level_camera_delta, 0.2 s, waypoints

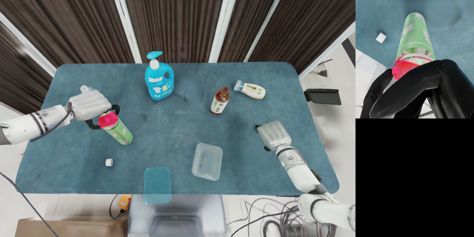R 362 671 201, -15 99 2, -25 -6 97, 62, tips -34 86 130, -47 137 143, -53 91 109, -55 90 77, -78 87 74. L -252 540 234, 23 95 -22, 70 0 71, 66, tips 13 84 132, 29 142 146, 25 93 80, 41 90 71, 60 84 65. Camera 766, 0 91 41, 100 0 0

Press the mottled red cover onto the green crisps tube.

R536522581491527523491t501501499i500498500 L499499501501501500485t500500500i500500500
